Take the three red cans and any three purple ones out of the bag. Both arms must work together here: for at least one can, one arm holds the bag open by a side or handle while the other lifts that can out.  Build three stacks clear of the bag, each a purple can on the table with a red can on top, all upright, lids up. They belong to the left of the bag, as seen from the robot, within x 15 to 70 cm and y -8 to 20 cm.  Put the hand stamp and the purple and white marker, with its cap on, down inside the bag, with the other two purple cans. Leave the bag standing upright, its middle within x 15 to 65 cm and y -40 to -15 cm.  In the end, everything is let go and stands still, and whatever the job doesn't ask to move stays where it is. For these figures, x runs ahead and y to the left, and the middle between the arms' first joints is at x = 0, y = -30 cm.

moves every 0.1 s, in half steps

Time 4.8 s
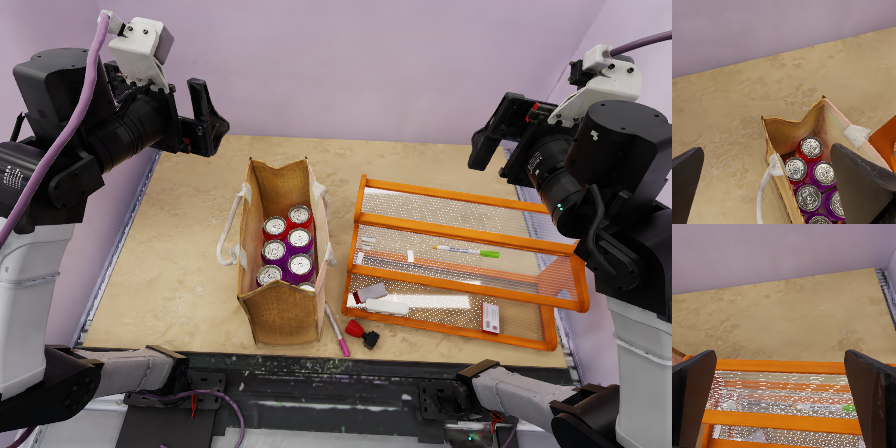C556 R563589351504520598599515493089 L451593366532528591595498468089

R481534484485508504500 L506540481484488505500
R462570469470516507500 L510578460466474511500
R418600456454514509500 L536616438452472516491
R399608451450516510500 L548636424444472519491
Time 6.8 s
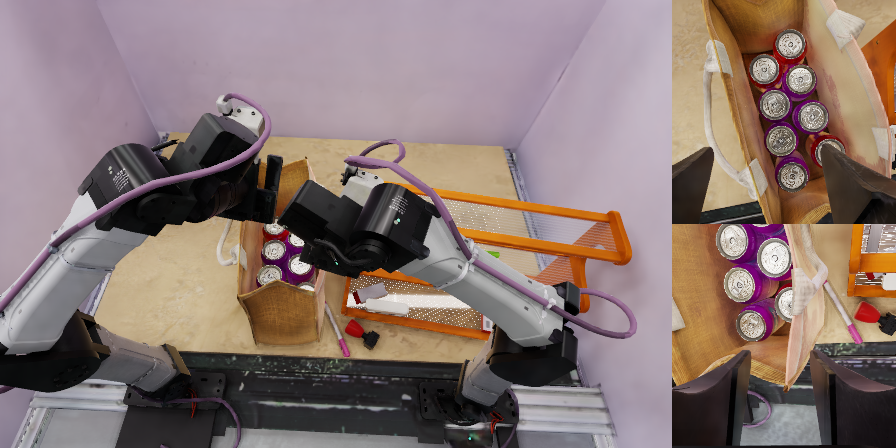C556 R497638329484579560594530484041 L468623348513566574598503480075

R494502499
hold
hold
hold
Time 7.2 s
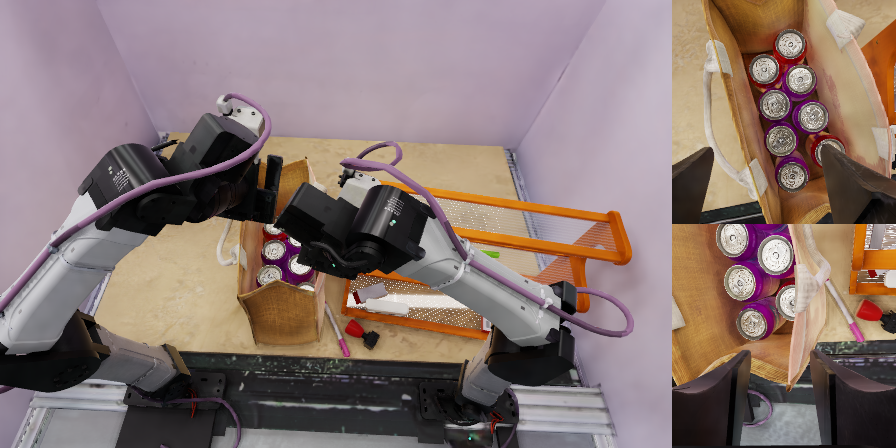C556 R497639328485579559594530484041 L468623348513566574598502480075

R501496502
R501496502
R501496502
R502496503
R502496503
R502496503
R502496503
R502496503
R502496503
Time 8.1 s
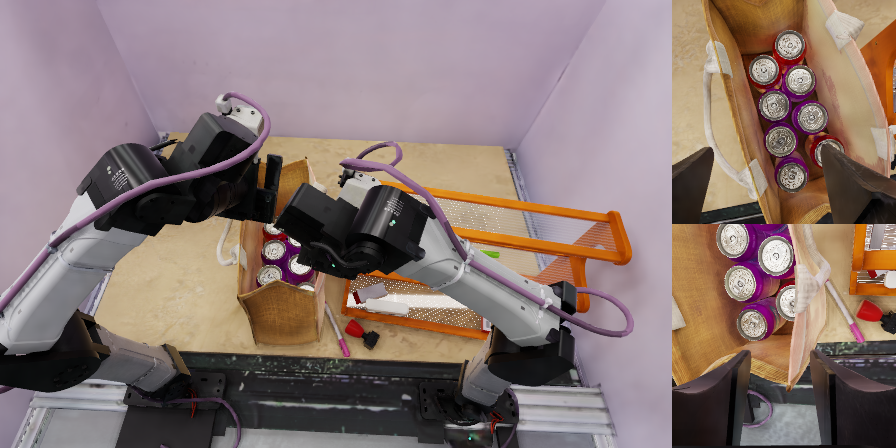C556 R497639328485579560594530484041 L468622348514566574598502480075

hold
hold
R500500500 L530520507485520504500
L562540513473538507500
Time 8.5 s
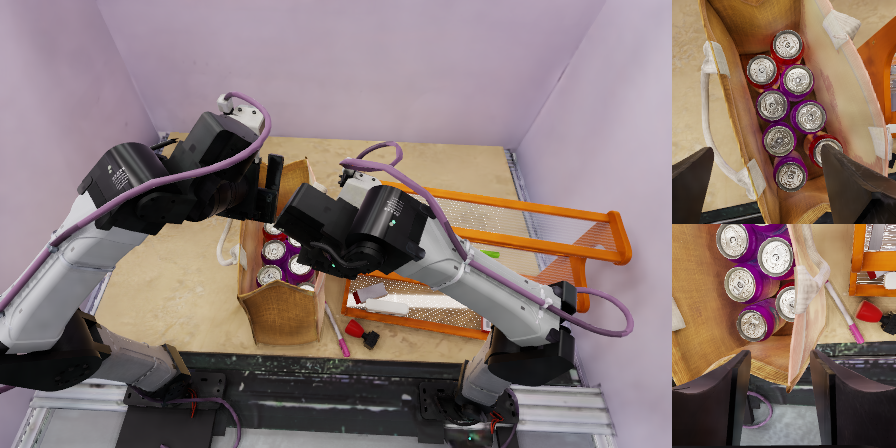C556 R497639328485579560594530484041 L470622349516567573597502477075

L590562530461552511500
R500498500 L603578541454558515500
R507528500493498490500 L577594540453550517500
R513556500486498481500 L551602532456540518500
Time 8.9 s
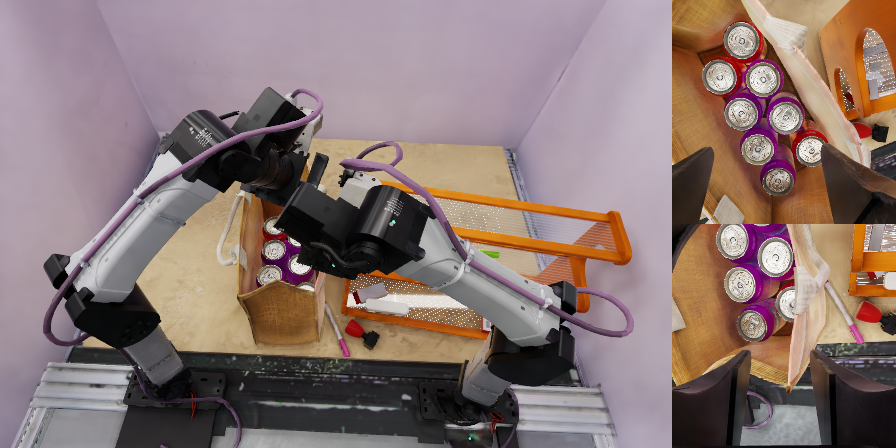C556 R497639329485579560594530484041 L485635357523581553590502457075

R513584500484498475500 L509612516463528517500
R512606499480498470500 L484612509471518514500
R509600496481498474500 L465620503477512512500
R504580495484496482500 L460620503483508508500
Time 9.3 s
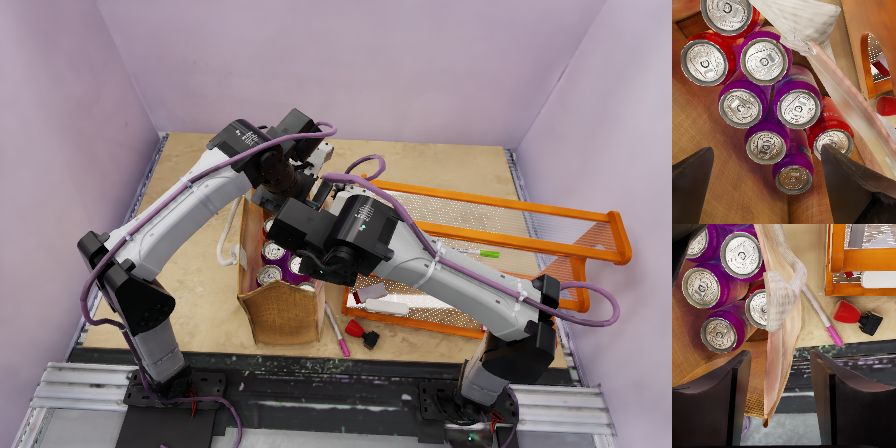C556 R499651329496583556597517482041 L482656358514593534587505451075

R504550492487496490465 L458604501491506502500
R504532492488496494465 L458592501496506498500
R504522492489496496477 L464580502498504497500
R509524488488496494500 L466580501497504500500
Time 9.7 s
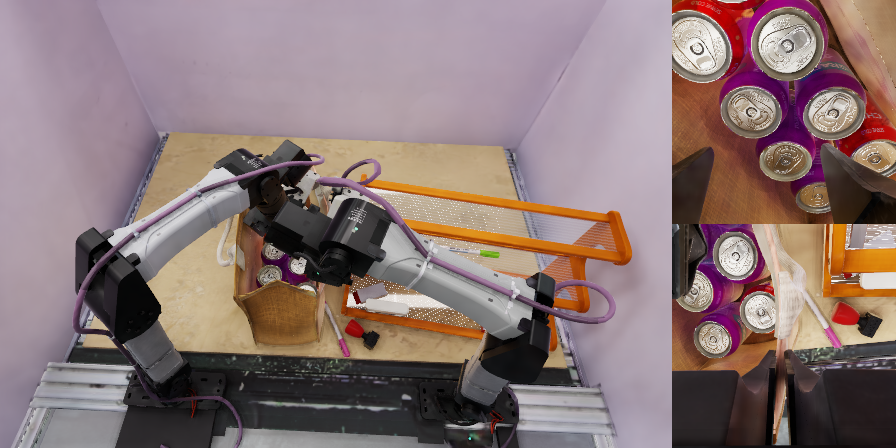C556 R499653330497583555597515481005 L474674357509596527587506450075

R506522488489496496500 L469566498496504501500
R506522488489496496500 L471554494494502499500
R514522492492494503500 L478526497
R521522494494494512500 L484510495
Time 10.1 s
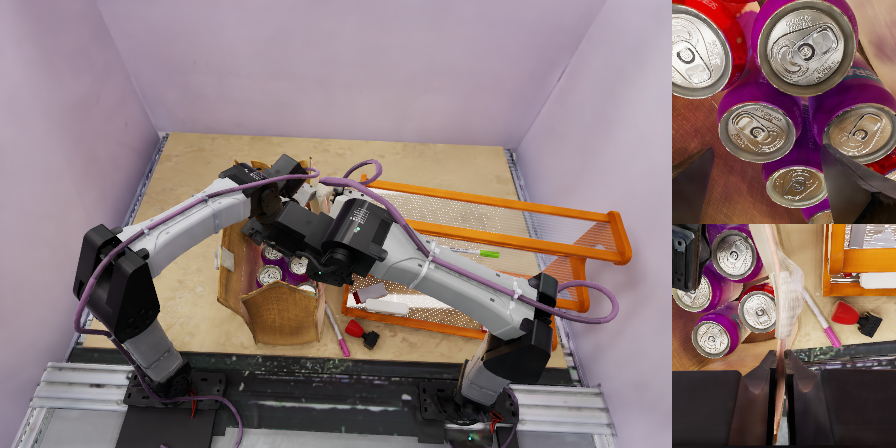C556 R499654330496584555597517481004 L471682357508597525586506450075

R537522493495496514500 L485500494
R550522490494496509500 L485498494
R534518489495496504500 L484500492
R522516489494494499500 L484500492
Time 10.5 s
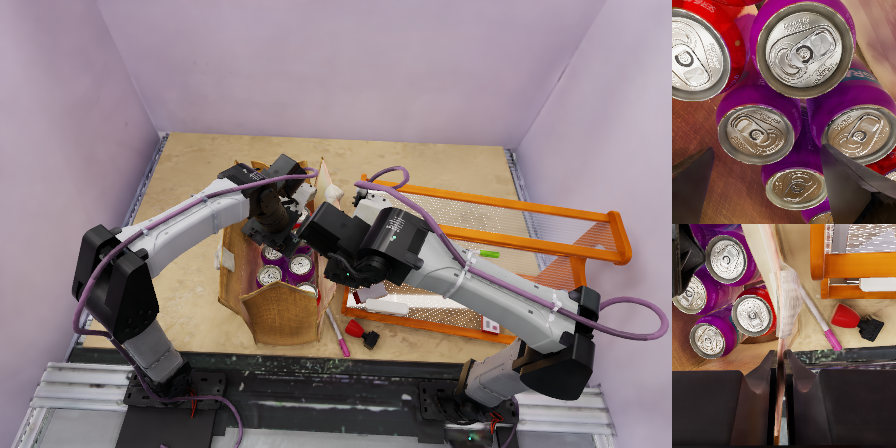C556 R505656330489583555595525481004 L471682357509596525586505449075

R513514488494494495500 L486500491
R513514490495494494500 L488500491
R513514488494494492500 L492500493
R513514488494494492500 L494502495
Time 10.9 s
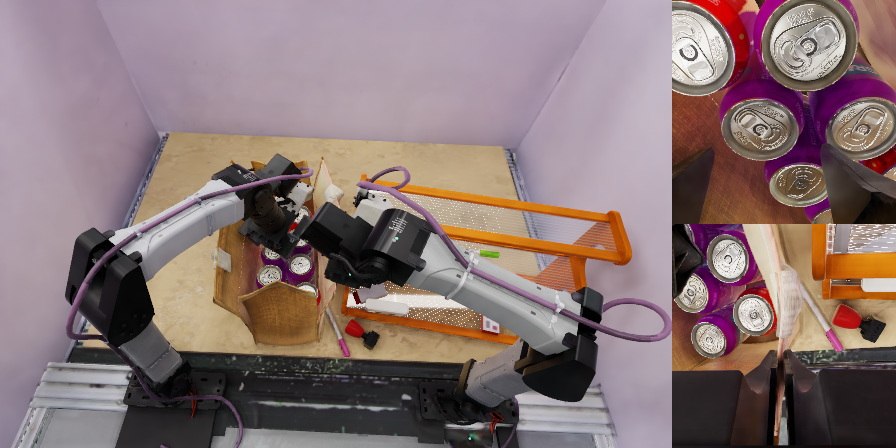C556 R504656330488583555595526481004 L470682357511596525586504449075

R513514488494496492500 L494502495
R513514488494496492500 L494502495
R513514490494496492500 L494502495
R511512492494498492500 L495502494
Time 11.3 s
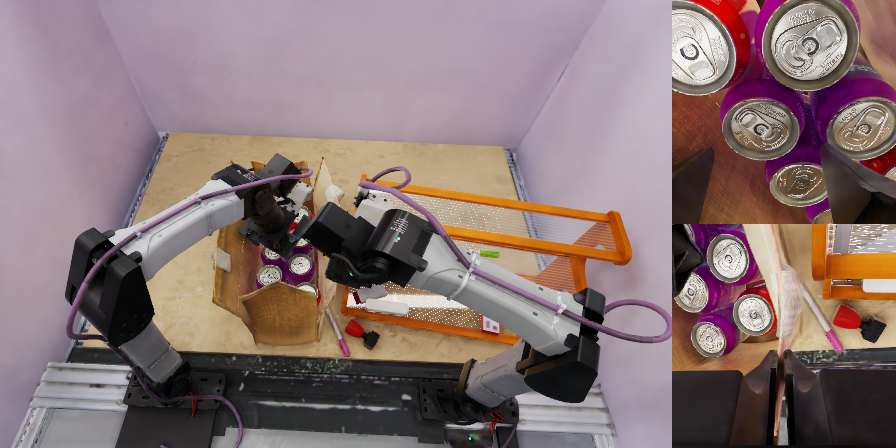C556 R505656330487582555595527482004 L470682357511596525586504449075

R511512492494498492500 L496502495
R510512490494498492500 L496502495
R508512491494498492500 L498502497
R508512491494498492500
R511512492494498492500 L495518506503500500500
R510512493494498492500 L492534516506502498500
